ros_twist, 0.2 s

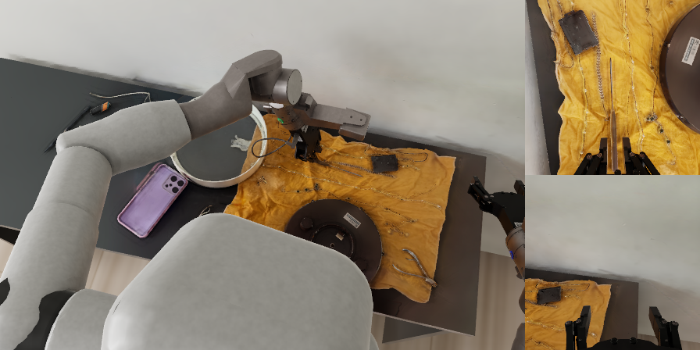R 427 -353 179, 81 14 -57, 16 -99 0, 70. L 463 -20 48, -3 -38 -93, -100 9 0, 17. Camera 19 -18 1023, 35 9 -93, 25 -97 0

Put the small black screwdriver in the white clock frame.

right_twist: {linear: {x: 0.000, y: 0.000, z: 0.000}, angular: {x: 0.00, y: 0.00, z: 0.00}}
right_gripper: {position: 0.070}
left_twist: {linear: {x: 0.004, y: -0.006, z: -0.045}, angular: {x: 0.00, y: 0.00, z: 0.00}}
left_gripper: {position: 0.017}
